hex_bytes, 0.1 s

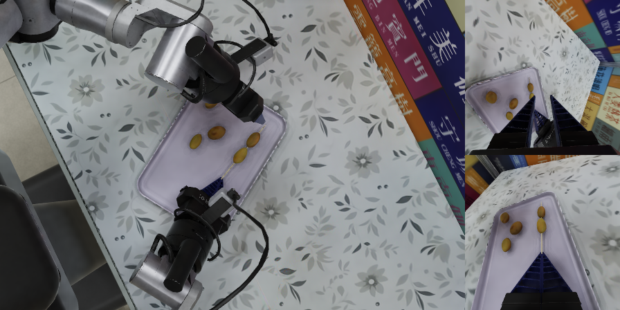R -19 1289 5, 35 63 69, 74 26 -62, 2. L 53 1162 132, 49 83 -24, 61 -53 -58, 33. Camera 1307, 1 100 5, 100 -1 0

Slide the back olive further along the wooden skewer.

7F28028078027E580CD68800800800800800800AC1
